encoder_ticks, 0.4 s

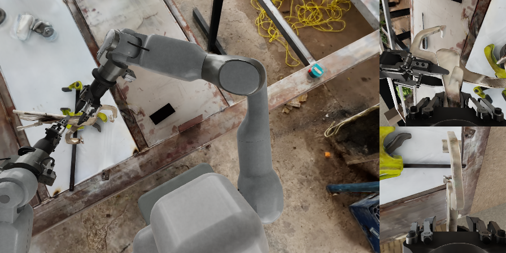R joints 60 73 -96 69 -71 28 54, 512 164 275, -14 80 -58, -95 6 30, 54. L joints 0 -18 4 -119 13 -19 63, 514 199 285, 65 -48 -59, -16 67 -72, 29. Camera 87 -35 1103, 25 -14 -96, -48 -88 0
2729,2873,953,2838,1237,2366,2665,54,2044,1841,2096,695,2190,1837,2767,29

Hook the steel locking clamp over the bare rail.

2724,2880,954,2841,1243,2362,2653,53,2044,1841,2096,695,2190,1837,2767,0
